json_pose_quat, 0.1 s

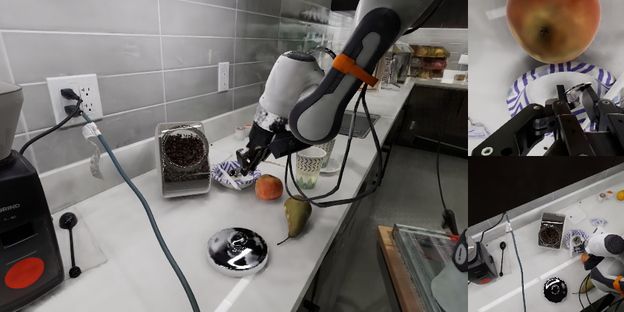R 504 -205 63, 33 -20 -92, 54 84 1, 24. Camera 363 493 413, 23 -89 -40, -96 -27 3
{"arm": {"position": [0.504, -0.205, 0.063], "rotation": [0.187, 0.278, 0.941, -0.049], "gripper": 0.024}}

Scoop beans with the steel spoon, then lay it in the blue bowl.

{"arm": {"position": [0.507, -0.216, 0.059], "rotation": [0.186, 0.275, 0.942, -0.054], "gripper": 0.000}}
